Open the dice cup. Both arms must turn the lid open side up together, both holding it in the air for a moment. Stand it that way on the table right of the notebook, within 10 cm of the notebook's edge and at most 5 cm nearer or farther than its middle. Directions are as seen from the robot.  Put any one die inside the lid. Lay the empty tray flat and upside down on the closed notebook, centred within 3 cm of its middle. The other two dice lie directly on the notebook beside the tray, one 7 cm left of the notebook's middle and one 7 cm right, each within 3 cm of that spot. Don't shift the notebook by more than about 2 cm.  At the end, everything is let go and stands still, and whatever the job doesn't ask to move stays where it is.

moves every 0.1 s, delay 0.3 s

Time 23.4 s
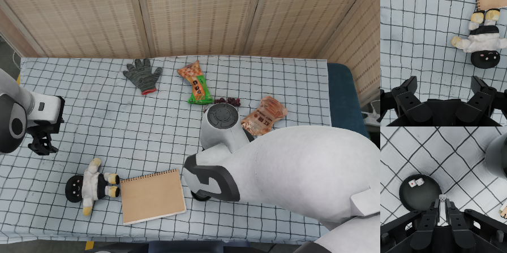C568 R518707310500600503424502436009e546557242 L402674314500600499502499400085e424551214

R501495497
R500496499
R501499499
hold
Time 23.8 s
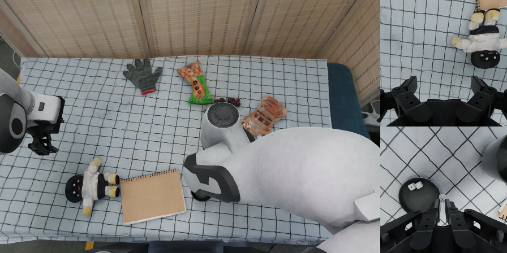C568 R518707309500600500423500437009e546557241 L402674314500600499502499400085e424551214

hold
hold
hold
R499501502
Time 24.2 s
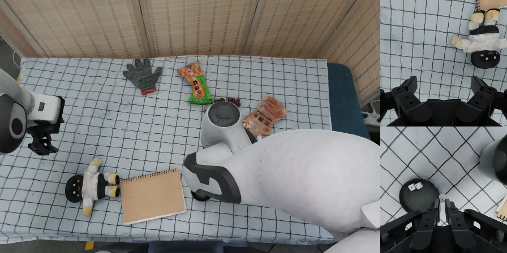C568 R518706308500600500423500437009e547556240 L402674314500600499502499400085e424551214

R499501502
R499501502
R499501502
R499501502
R499501502
R499501502
R499501502
R499501502
R499501502
R499501502
R491500498500499500500
R483499493
R468497486500497500500
R456496479
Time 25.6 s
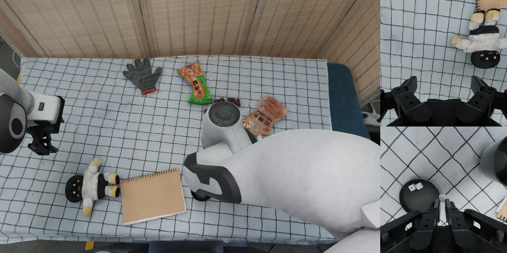C568 R519706308500600500423500436009e547556240 L402674314500600499502499400085e424551214

R440495471500496499500
R429494465500495499500
R424494461500494499500
R423495461500494498500
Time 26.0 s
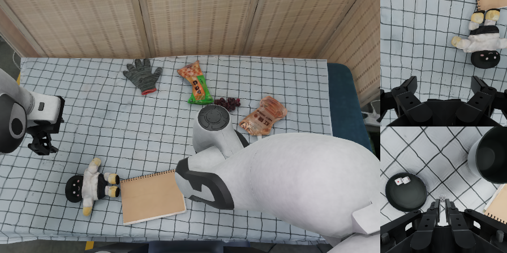C568 R510706305499600500426499433009e545556239 L402674314500600499502499400085e424551214

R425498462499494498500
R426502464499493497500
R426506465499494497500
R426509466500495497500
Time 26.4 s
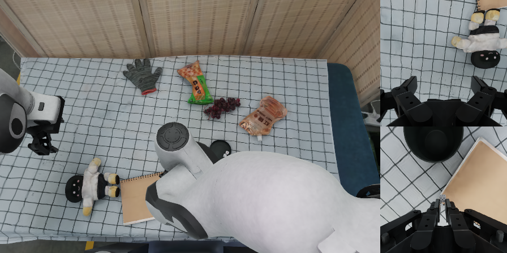C568 R489704295498600500431499428009e540556236 L402674314500600499502499400085e424551214

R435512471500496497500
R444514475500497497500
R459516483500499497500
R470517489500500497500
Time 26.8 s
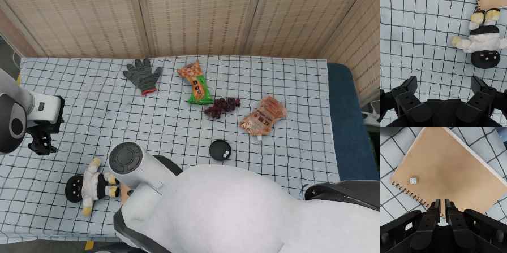C568 R463703282497600500438498422009e532559237 L402674314500600499502499400085e424551214

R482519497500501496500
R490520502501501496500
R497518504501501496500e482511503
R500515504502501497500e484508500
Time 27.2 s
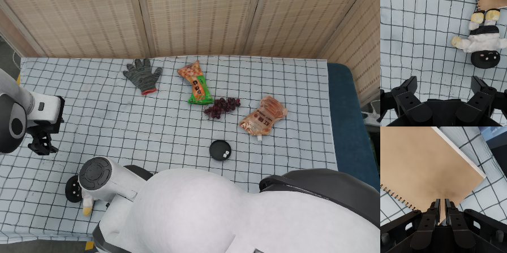C568 R449707275497600499440497420009e524563240 L402674314500600499502499400085e424551214

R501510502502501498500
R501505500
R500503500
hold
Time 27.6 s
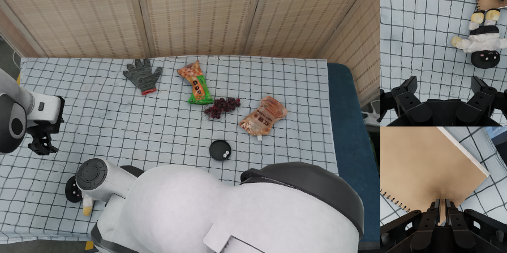C568 R448712275499600499440499420009e521566242 L402674314500600499502499400085e424551214

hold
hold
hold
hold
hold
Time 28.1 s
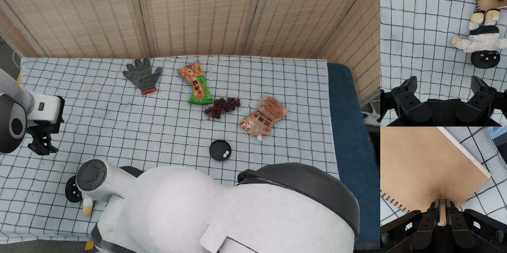C568 R448712275500600499440499420009e520566241 L402674314500600499502499400085e424551214

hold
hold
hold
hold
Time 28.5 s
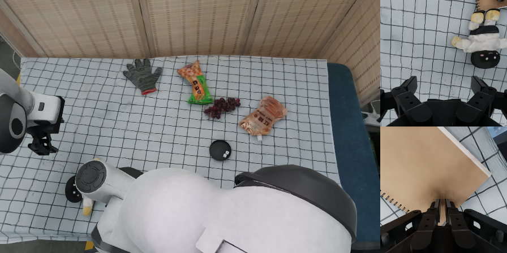C568 R448713275500600500440500420009e519566241 L402674314500600499502499400085e424551214

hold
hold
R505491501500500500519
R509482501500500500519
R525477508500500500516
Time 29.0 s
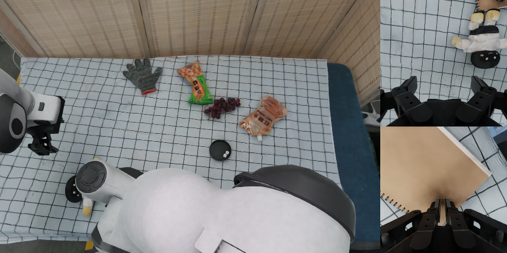C568 R448713275500600500439500421009e519566241 L402674313500600499502499400085e424551214

R541473515500500499508
R564476522499500499500
R580480525
R580488523499500499500
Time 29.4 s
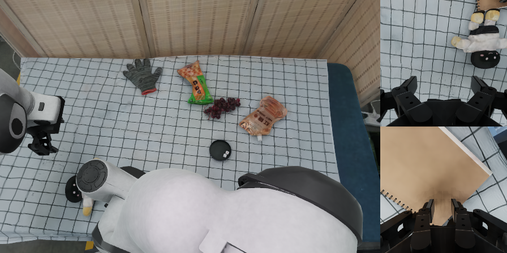C568 R450711277499600501438500421028e521565240 L402674313500600499502499400085e424551214

R574495519
R554502511
R539507505
R520509502
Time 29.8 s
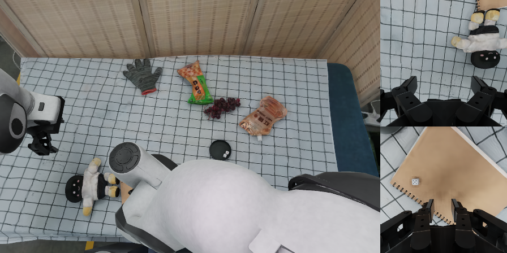C568 R469708286501600500437501423028e530560239 L402674313500600499502499400085e424551214

R509511501
R503511501
R501511501
R502509501
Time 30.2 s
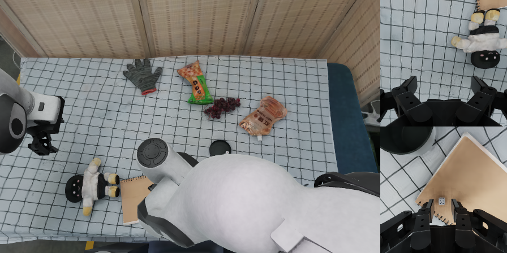C568 R481710288501600500436501423028e533559239 L402674313500600499502499400085e424551214

R503505500
R503503501
R502501501
R502500501
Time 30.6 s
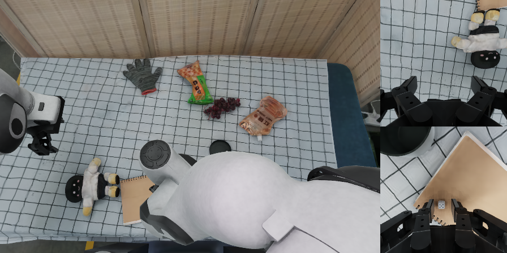C568 R481713288500600500436500423028e532560241 L402674313500600499502499400085e424551214

R502500501
R502500501
R502500501
R502500501
R502500501
R502500501
hold
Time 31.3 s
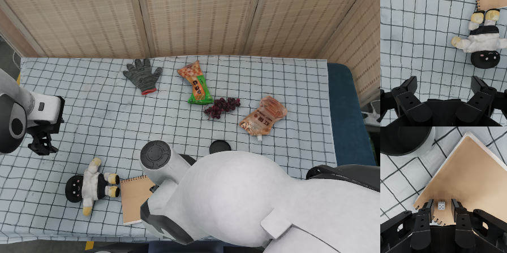C568 R481713288500600500437500423028e532561241 L402674314500600499502499400085e424551214

hold
hold
hold
hold
